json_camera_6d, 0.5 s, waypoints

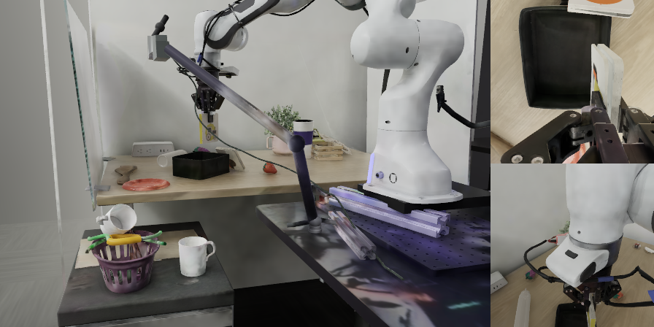R -125 -153 1447, 0 98 17, 83 9 -55, 14. Camera 306, 0 -98 -18
{"arm": {"position": [-0.125, -0.153, 1.447], "rotation": [0.561, -0.146, 0.815, 0.828, 0.095, -0.553], "gripper": 0.014}}

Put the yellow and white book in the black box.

{"arm": {"position": [-0.128, -0.130, 1.454], "rotation": [0.560, -0.145, 0.815, 0.828, 0.095, -0.552], "gripper": 0.000}}
